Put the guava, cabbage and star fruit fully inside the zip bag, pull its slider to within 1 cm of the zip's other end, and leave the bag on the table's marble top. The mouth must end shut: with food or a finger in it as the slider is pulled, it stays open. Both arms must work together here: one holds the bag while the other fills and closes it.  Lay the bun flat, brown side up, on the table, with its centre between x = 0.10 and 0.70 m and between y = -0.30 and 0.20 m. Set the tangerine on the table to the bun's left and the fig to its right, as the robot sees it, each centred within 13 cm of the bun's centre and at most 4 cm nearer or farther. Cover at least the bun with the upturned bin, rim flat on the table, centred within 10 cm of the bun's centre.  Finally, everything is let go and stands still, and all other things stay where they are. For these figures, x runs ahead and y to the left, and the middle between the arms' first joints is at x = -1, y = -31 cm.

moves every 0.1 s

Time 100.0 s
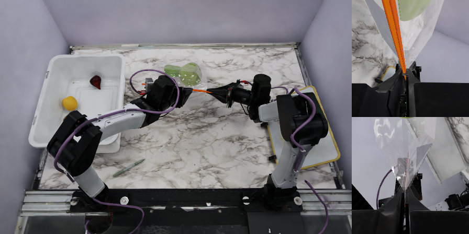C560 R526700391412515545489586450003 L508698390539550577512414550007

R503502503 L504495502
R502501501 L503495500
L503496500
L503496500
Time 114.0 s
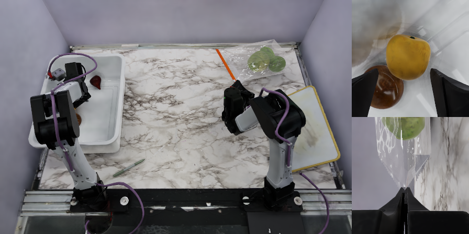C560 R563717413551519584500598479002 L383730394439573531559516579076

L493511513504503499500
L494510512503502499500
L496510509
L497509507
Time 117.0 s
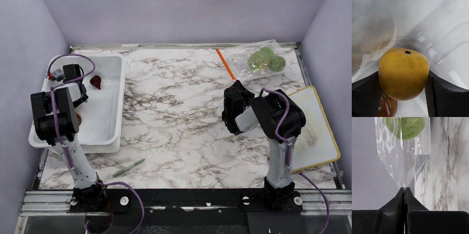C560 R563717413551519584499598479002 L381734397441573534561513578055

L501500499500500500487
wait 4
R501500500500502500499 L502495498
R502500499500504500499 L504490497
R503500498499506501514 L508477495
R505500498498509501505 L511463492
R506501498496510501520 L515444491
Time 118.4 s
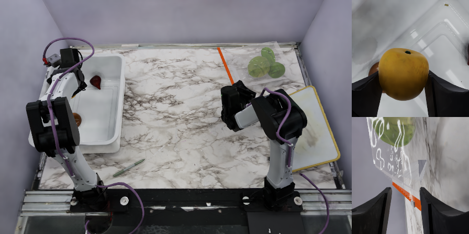C560 R565723412556528578494595469042 L387712397441572537563511577055

R498488502497503506521 L529429486496498500490
R498490502497502506535 L540444483495501500490
R497492503496501506521 L549455481495503500490
R495493500496501505524 L561473480495506500490
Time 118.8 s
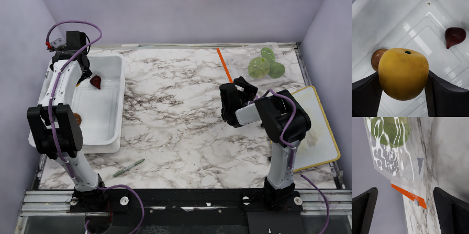C560 R565723411556536575489592464083 L400693397443572539566512574055

R492491498497501504510 L568483483496508500490
R484487489499501503507 L572490486498509500490
R477483481 L573492489500509501490
R468471474501498500500 L572491491501509501490
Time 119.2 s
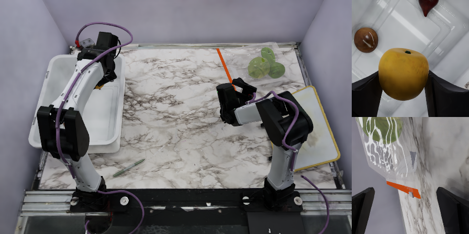C560 R561723408553541574486591460091 L424692395449574545576515563055

R468462469501497496500 L570490492502508501490
R479448465498495491500 L567494494502508501490
R487439465495493486500 L564502495501507501490
R500439464492489481500 L552521495499505502490
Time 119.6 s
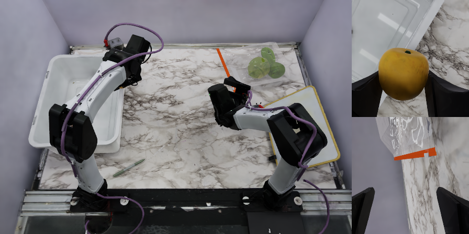C560 R551709399546540579493591459091 L448691394457573553584512553055

R510440464490485477500 L542534496498503502490
R522449463488480472500 L526550497
R529460459485476470500 L516565498500498502490
R535473456482473468500 L508575498500497502490
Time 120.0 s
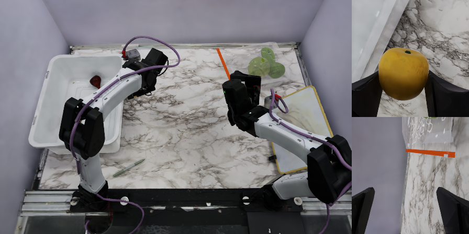C560 R556688389539535585516588456091 L456706392458574552586514549055

R537478457480472467500 L507575502502497502490
R534480457480470467500 L507565505504498501490
R530483457479468466500 L506556507505498500490
R527482458479468468500 L504542506505498500490
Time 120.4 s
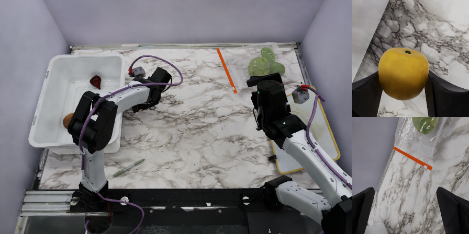C560 R570680377529539587547574451091 L458727392456574551585516550055

R524476461481468470500 L503532505505498500490
R516478469485472476500 L502521504504499500490
R509485474488476481500 L501515501503499501490
R499496483491481487500 L500510499
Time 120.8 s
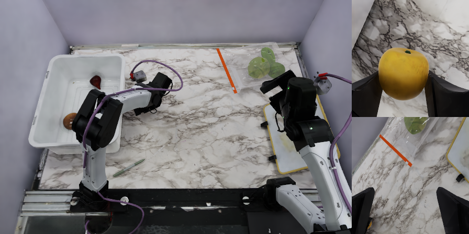C560 R578672368521544587567558454091 L459732393458573553585512550055

R495497490494487492500 L499508497
R494496497497491495500 L497507495499499503520
R497492500500495497500 L497507494498499503520
R498488502502497498500 L496507493498499503518
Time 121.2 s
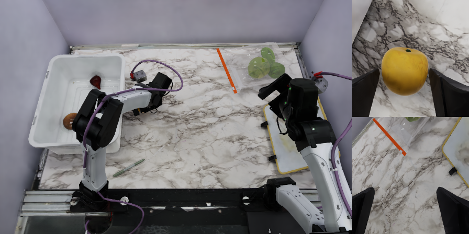C560 R576675365514550586575551458091 L459733394458573555586511551073

R500487503503498498500 L496507493498499504500
R500487503503499498500 L497507493498499503500
R501492503 L498505495498499503500
R501497502 L498503496
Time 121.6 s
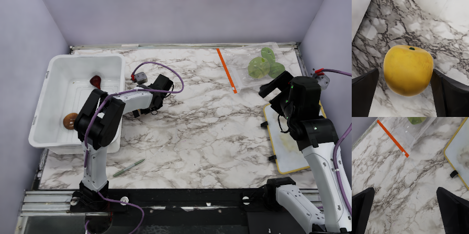C560 R576672365513548587577550460091 L459734393456572554585513551074

L497500497
L498499499
hold
hold
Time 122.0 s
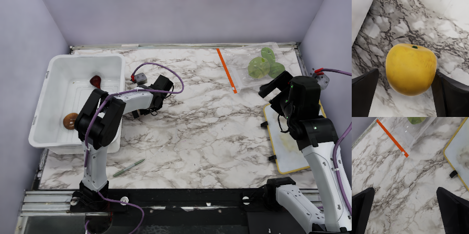C560 R576672366513548587577550460091 L458735392455572553584515551074

L500498501
L501498501
L501498501
L501498502
L501498502
L501498502
L501498502
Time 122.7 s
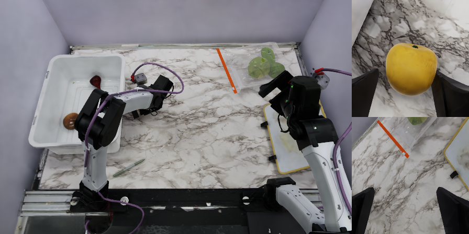C560 R576672366513548587577550461091 L458735392455572552584515551074

L501498502
L501498502
L501498502
L501498502
L501498502
L501498501
L501498501
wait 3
R498502502500498499500
R497503503499495497500
R495506508498489492500
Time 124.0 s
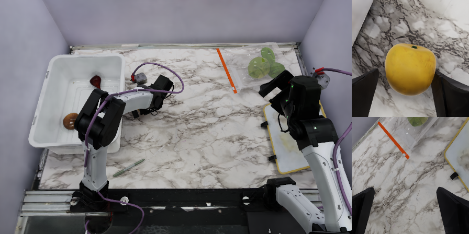C560 R576671366514547587577550461091 L458735392455572553584515551074

R492510511496483487500
R488514516494475482495
R484516519493469479495
R482514520494466477493
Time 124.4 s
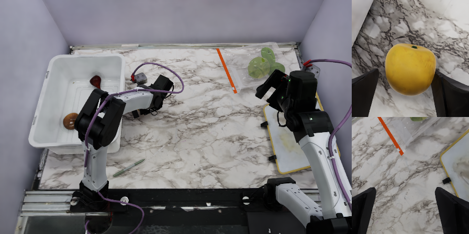C560 R575676370508551586588537470087 L458735392455572553584515551074

R481510520495464476500
R480504520497462476495
R481500521498462476500
R481499521499461476495
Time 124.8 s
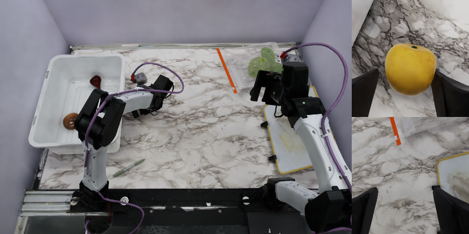C560 R572683375495560580599515495081 L458735392455572553584515551074

R481502521498462476500
R481505520496462476494
R480507518495461476500
R478509515494461476495
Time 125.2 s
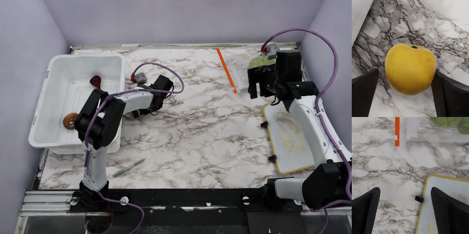C560 R570685383486565575597493524075 L458735392455572553584515551074

R478512512493460476500
R479515512492461476495
R480518513492461476500
R481523515492461476495
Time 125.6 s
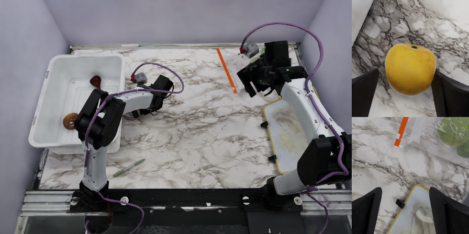C560 R566690391480575563578473557069 L458735392455572553584515551074

R482527516491461477500
R483530518491461477495
R484532520491462477500
R484533520491462477495
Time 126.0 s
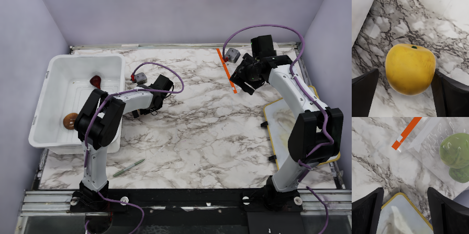C560 R564698398480583552553465577064 L458734393455572553585515551074

R485533519491462476500
R487532520491462476495
R488532520491463475500
R489532517491466477495
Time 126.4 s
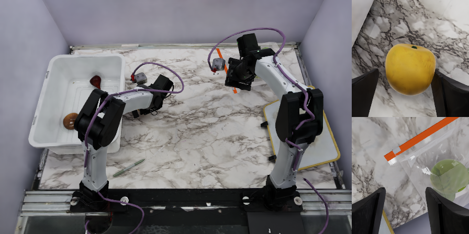C560 R562709407485590540518463591059 L458734393455572553585515551074

R490534513491468479500
R492532506492474484500
R493529502493480488500
R494521498495486492500
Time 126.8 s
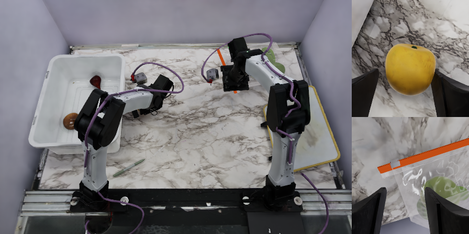C560 R562720413493595531488468594057 L458734393455572553585515551074

R492515497496490496500
R491509496497493498500
R491508494497495499500
R491508492496495500500
